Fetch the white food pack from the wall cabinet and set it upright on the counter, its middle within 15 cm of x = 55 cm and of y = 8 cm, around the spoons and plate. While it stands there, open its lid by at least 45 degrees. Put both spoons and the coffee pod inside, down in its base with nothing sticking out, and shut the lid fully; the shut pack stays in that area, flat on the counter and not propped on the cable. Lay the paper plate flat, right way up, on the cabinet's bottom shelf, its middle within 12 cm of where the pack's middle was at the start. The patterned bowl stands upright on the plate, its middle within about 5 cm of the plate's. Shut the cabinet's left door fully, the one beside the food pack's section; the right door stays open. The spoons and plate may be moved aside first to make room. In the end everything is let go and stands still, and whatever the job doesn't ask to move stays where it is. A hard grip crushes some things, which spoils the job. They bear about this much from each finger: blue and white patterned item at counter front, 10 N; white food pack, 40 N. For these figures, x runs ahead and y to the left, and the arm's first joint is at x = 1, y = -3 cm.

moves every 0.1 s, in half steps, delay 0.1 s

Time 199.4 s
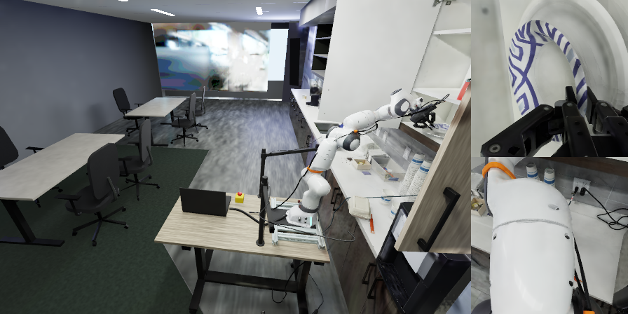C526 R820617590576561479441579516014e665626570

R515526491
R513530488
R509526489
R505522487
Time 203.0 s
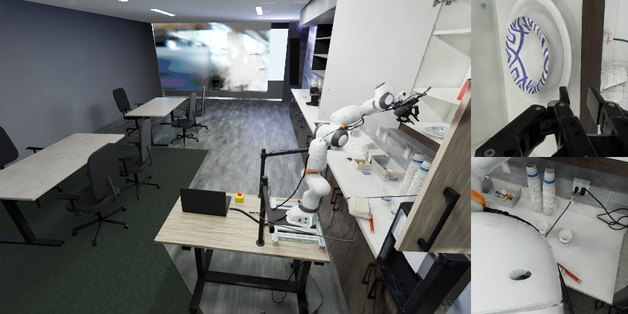C526 R793609597576562482439578513026e643619566

R486492497501508498500
R493492495501508498500
R498494495501508498500
R500494494501508498500
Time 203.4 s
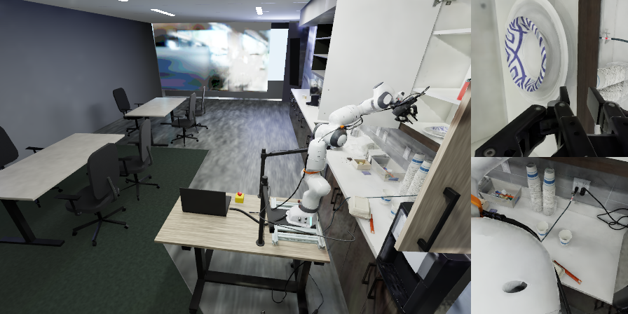C526 R792608597576562482439578513026e641618566

R500494494501508498500
R500494494501508498500
R500494496501508498500
R501494496
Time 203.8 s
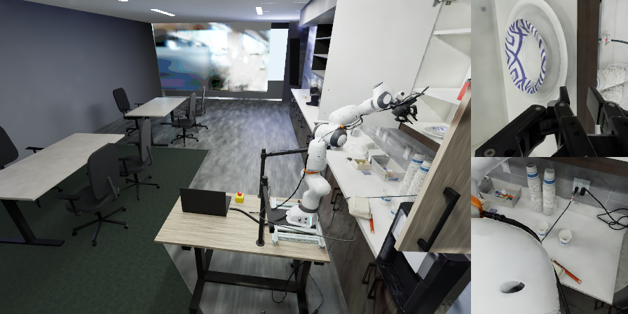C526 R791609597576562480440579514026e641618566

R503494497
R505494498
R505494498
R504494500
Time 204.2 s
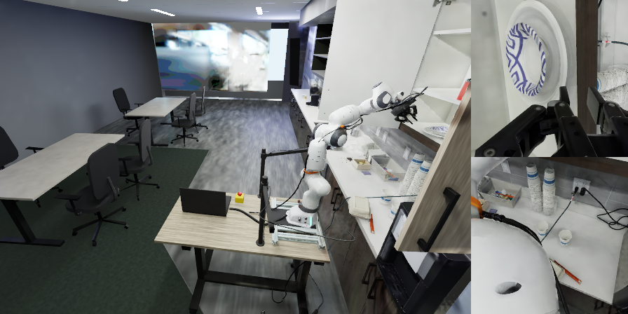C526 R791608596576561479441579516026e641618566

R506498502
R506500502
R507502503
R506502502
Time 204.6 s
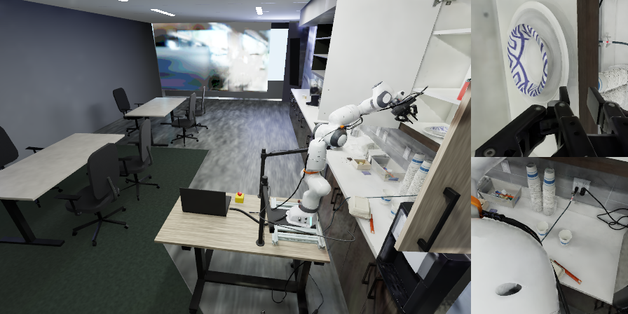C526 R791608596576561479441579516026e642618566

R506500502
hold
hold
hold
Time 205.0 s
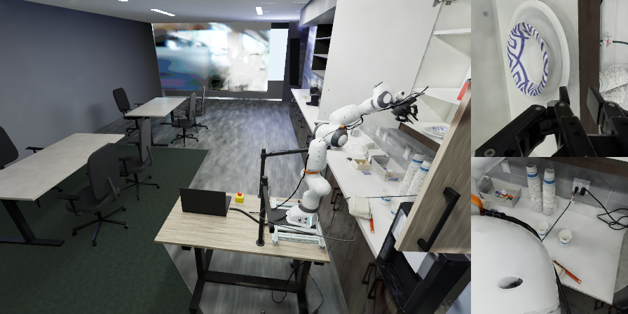C526 R792608597576561479441579516026e642619566

hold
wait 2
R496520520506498507500
R494540541514498514500
R492558562522500520494
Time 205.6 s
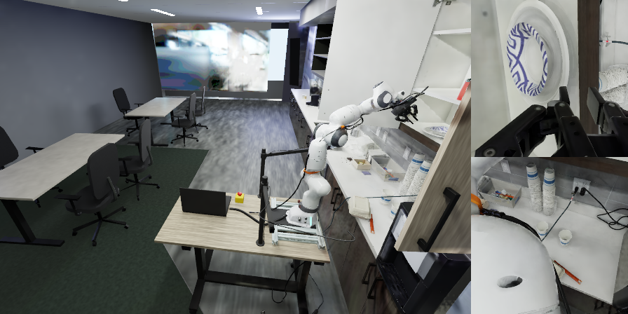C526 R791609598575563479439578517026e643619567

R493566575528500522494
R496568580530502523494
R498550564526502517500
R496550563526502517500
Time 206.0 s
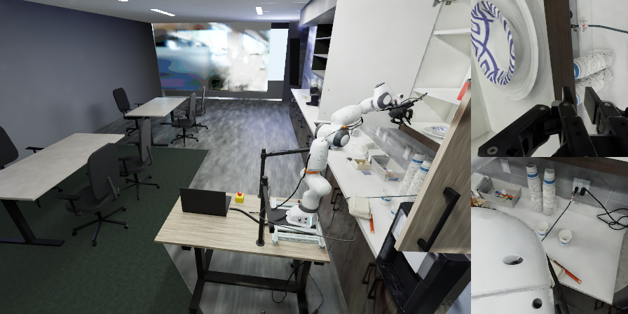C526 R790619608567573487431568524019e646619568

R495552565527502518500
R492560574530502521500
R493546560524502516500
R494548562525502519492
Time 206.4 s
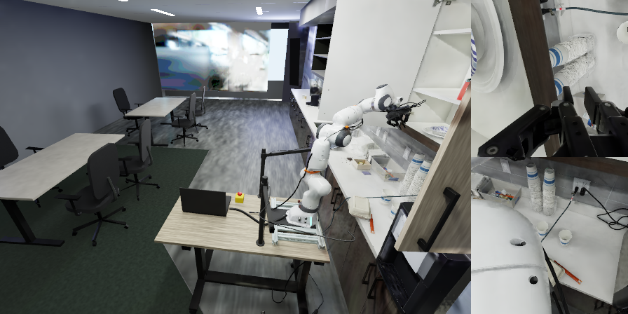C526 R790627617561579495426559531019e650620570

R493552566527504519492
R492558574530504523494
R495546561526504517500
R494546562526504517500
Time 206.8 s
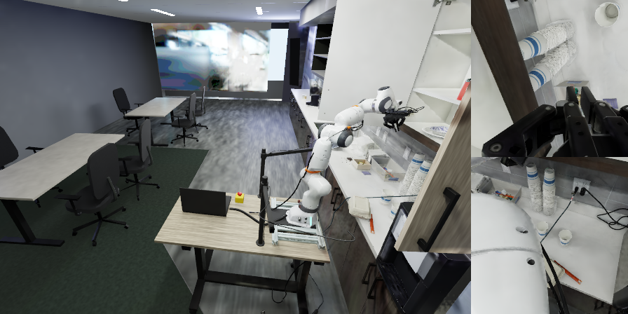C526 R789636625553585503421548537011e653621571

R493550566527504519500
R492556574530504523500
R495544561525504519500
R495544561525504519492
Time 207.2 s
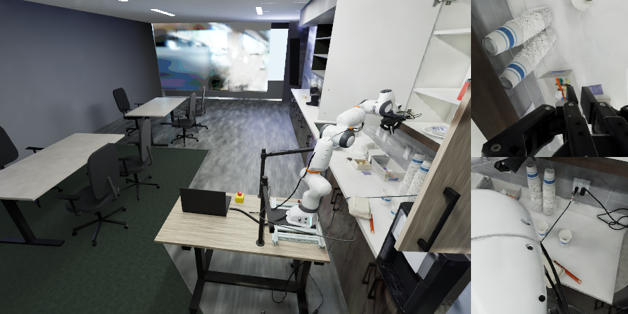C526 R788644634545589512417536542012e657623573

R491546565529504520492
R489550571530504523493
R486554576533504526500
R485554580536506528500
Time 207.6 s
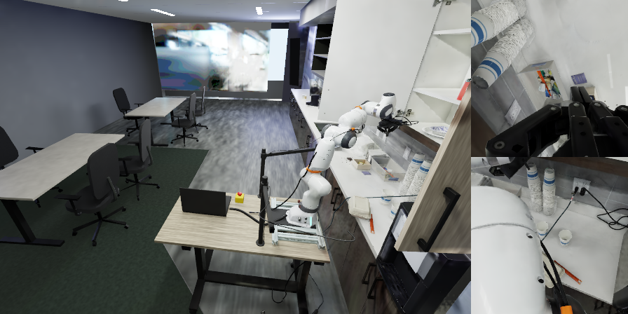C526 R786652644535591522414522546004e660624574

R488544568532506523500
R484540567534508527490
R480540570537508530497
R485526552532508523497
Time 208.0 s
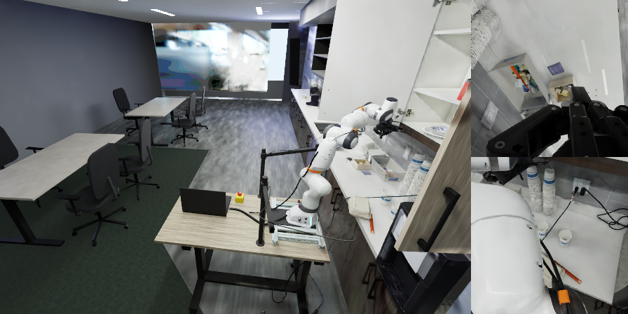C526 R782660655522591535412503548000e664626576

R482526549533508526500
R475526552536510529500
R464526557540510535500
R458528556541510538500
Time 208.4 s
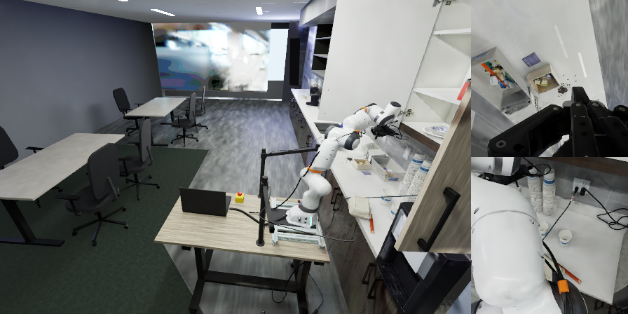C526 R779664663510587549414483548000e667628576

R453528552540510540500
R451528551539510542500
R450526549539510542500
R450526549539510542500
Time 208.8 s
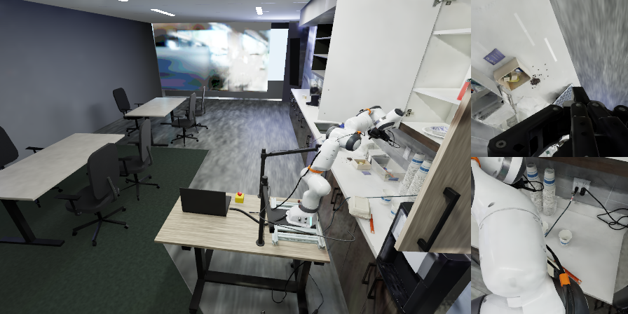C526 R772668673495576564421457544000e669629576

R452524545539510544500
R454524544537508543500
R458520539537506541500
R460516536537504541500
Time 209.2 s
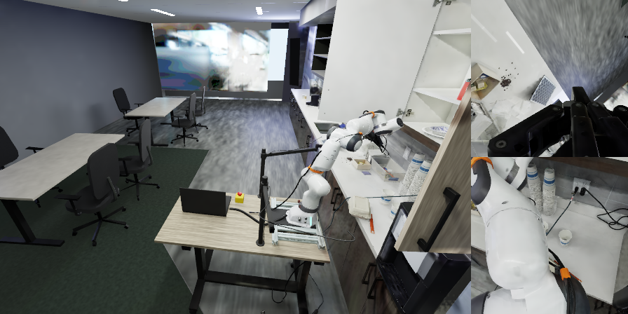C526 R765672682482561577434434536000e671630575

R466512531537502543500
R469508529535500542500
R474502526535500542500
R477498525535498542500
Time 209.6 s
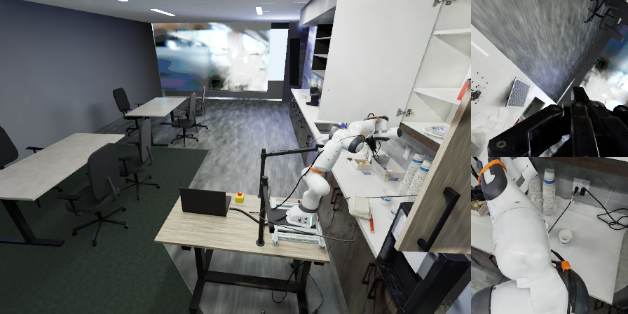C526 R760674689470542586449417523000e675632575

R483492521535496542500
R486490518535494542500
R493482517534492544500
R498476514536490545500
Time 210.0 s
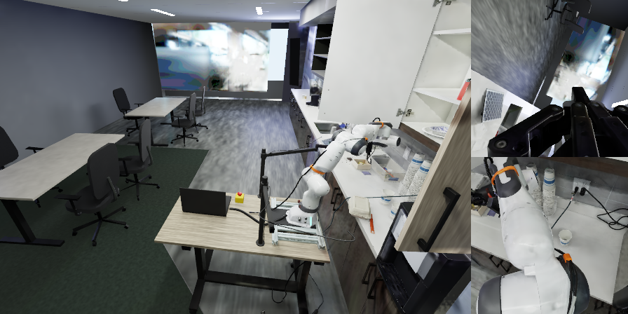C526 R756674693459521589467406507000e681637576

R507468514536488545500
R513464512533488546500
R517460511533486548500
R520458510532486549500
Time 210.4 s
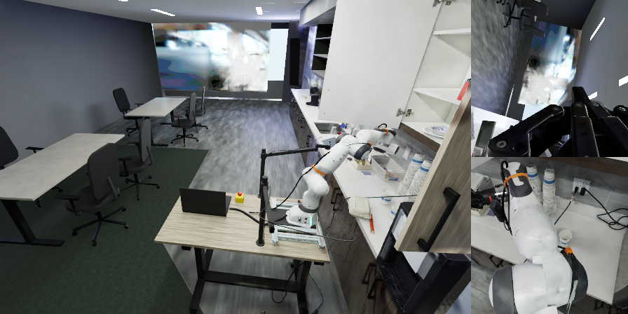C526 R754672696451501587484402492000e688643576

R520456508532484549500
R520456508532484549500
R521456506534484550500
R524456505534482550500
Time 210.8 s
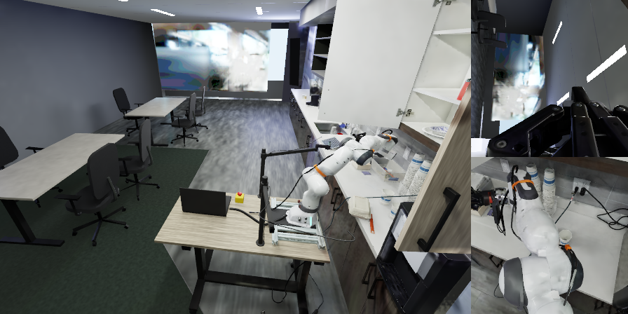C526 R754667699445475580509403476000e696654578

R524456505534482550500
R525458503532482549500
R526458506532482549500
R523458507532482549500
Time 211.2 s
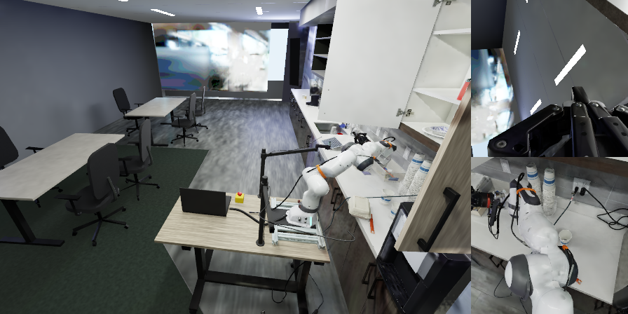C526 R754663700446451569532413463000e702664580

R522458509532480549500
R522460509532480549500
R522462509530480549500
R523462507530480549500
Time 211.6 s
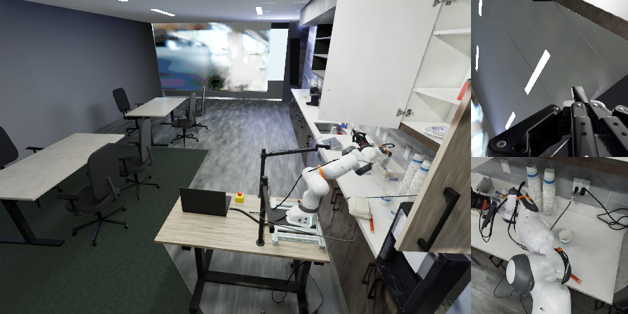C526 R754659703453431555553428455000e704674584

R524462505530480549500
R524462505532478549500
R525464503532478549500
R525464503532478549500
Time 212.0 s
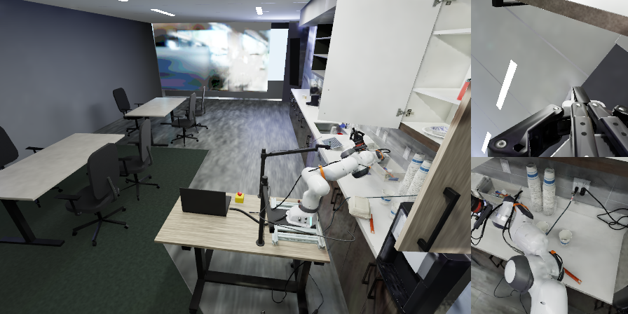C526 R755655705465415540571449452000e705681589

R522454500526482543500
R521442496522484537500
R518416488514488525500
R515396480508492516500
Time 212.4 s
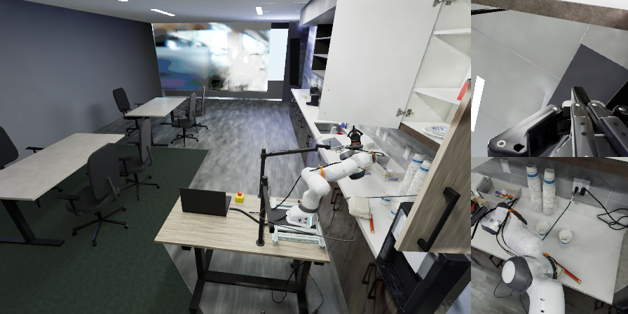C526 R755649706478406526582468452000e705685592

R509382478502494512500
R506374481497496507500
R502406490491496507500e490420466
R498442499489496506500e492434471
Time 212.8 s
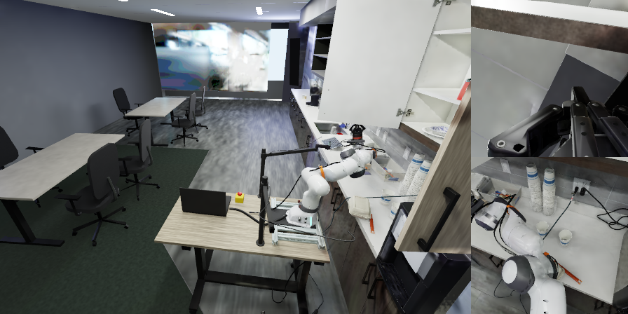C526 R756632702479404520583472451000e704681591

R498476506488496508500
R501498509488496508500
R504504506488496508500
R507502505489498506500
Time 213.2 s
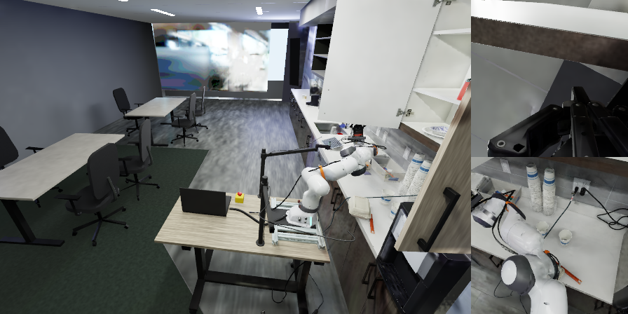C526 R756630702480404520583473452000e703677590

R500498504490496504500
R494496509490496503500
R487498510493496501500
R487502510
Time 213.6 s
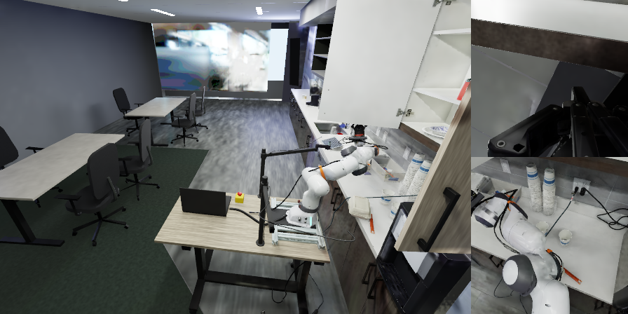C526 R757629702481405524584472454000e703674588

R491504507
R499504504
hold
R505500498
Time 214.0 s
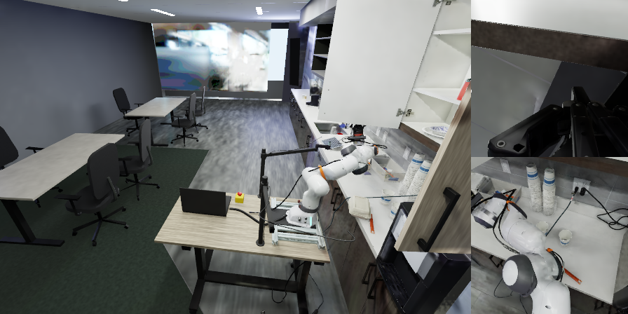C526 R756630703482405525585472455000e703673587

R503500497
R503498497
R497498486
R492498473
R484498459504498501500
R475498449504496501500
R467496442507490505500
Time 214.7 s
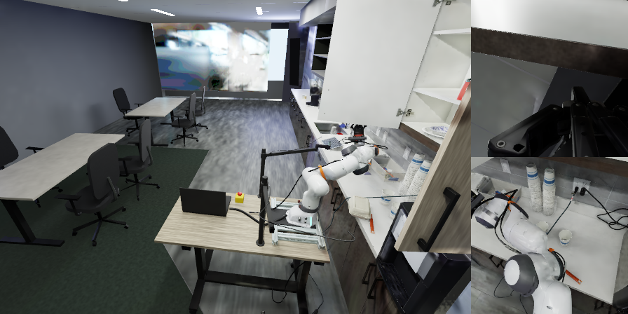C526 R756630700482405525585472455000e704672585

R460496439506486507500
R457496435507480509500
R456494433508476512500
R455492424509472515500
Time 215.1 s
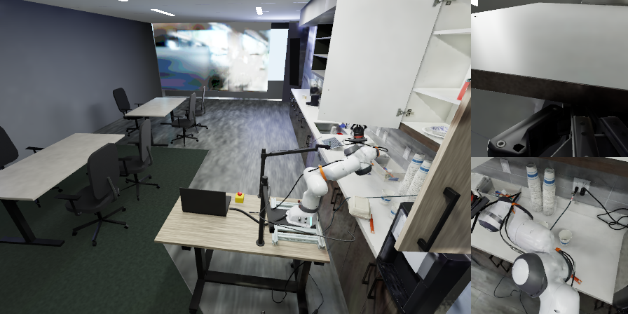C526 R753631693485404522589477461000e704668578

R452490411512470513500
R452488399514466514500
R454488389515464517500
R459486382515460517500
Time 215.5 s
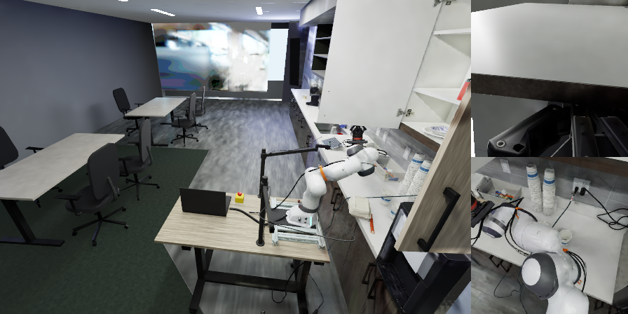C526 R749631683490402515595486474000e704665569

R462486379514460519500
R468486403512470513500
R475486402512470513500
R478486400514468514500
